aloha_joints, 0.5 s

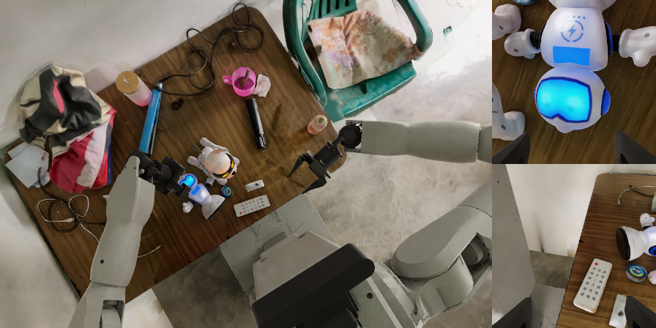R joints -16 -78 63 119 -36 20 46, 254 -148 199, -19 93 -31, 98 20 0, 64. L joints 39 48 -63 -95 -16 -29 85, 466 175 105, -30 -18 -94, -38 92 -6, 59. Camera 306 6 1314, 7 -4 -100, -52 -85 0
[0.685, 0.829, -1.105, -1.652, -0.284, -0.498, 1.476, 0.66, -0.279, -1.353, 1.105, 2.080, -0.624, 0.343, 0.800, 0.72]

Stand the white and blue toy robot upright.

[0.724, 0.832, -1.166, -1.633, -0.279, -0.525, 1.437, 0.66, -0.279, -1.353, 1.105, 2.080, -0.624, 0.343, 0.800, 0.73]
